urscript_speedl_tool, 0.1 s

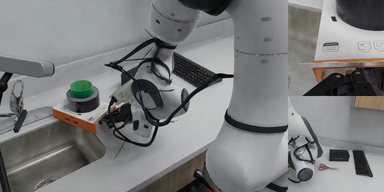R -146 624 782, -79 50 37, 46 8 88, 14. Camera 645, 0 56 83, 100 0 0

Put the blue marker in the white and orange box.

speedl(in_tool([-0.001, 0.000, -0.003, 0.00, 0.00, 0.00]), a=5)
rq_move(254)
